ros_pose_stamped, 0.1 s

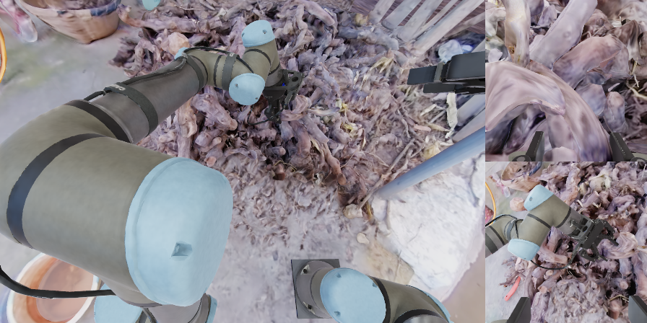R 330 -288 580, 53 58 -61, 32 -81 -49, 88. L 557 -159 234, -3 -38 -93, -88 45 -16, 62. Camera 75 -6 803, 45 -1 -89, -1 -100 1
right_pose: {position: {x: 0.3300, y: -0.2884, z: 0.5802}, orientation: {x: -0.895, y: -0.074, z: -0.321, w: 0.299}}
right_gripper: {position: 0.0876}
left_pose: {position: {x: 0.5572, y: -0.1591, z: 0.2341}, orientation: {x: 0.501, y: -0.844, z: 0.158, w: 0.111}}
left_gripper: {position: 0.0616}

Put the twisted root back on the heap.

right_pose: {position: {x: 0.3300, y: -0.2884, z: 0.5800}, orientation: {x: -0.895, y: -0.074, z: -0.322, w: 0.300}}
left_pose: {position: {x: 0.5562, y: -0.1590, z: 0.2248}, orientation: {x: 0.501, y: -0.844, z: 0.158, w: 0.111}}
left_gripper: {position: 0.0217}
